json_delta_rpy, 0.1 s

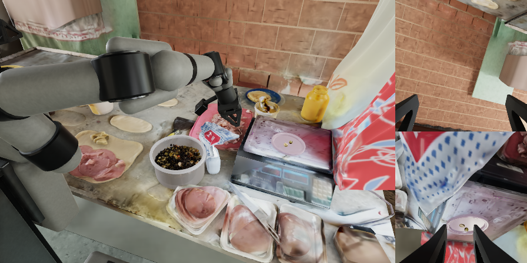R 371 -492 225, 13 -37 -92, 96 27 3, 27. L 273 257 444, 94 5 -35, -16 94 -29, 89. Camera -285 -588 681, 75 26 -61, 33 -94 0

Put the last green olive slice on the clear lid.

{"right": {"position": {"x": -5.2, "y": 13.4, "z": -0.4}, "rotation": {"roll": 1.5, "pitch": 0.1, "yaw": -1.8}, "grip": 0.31}}
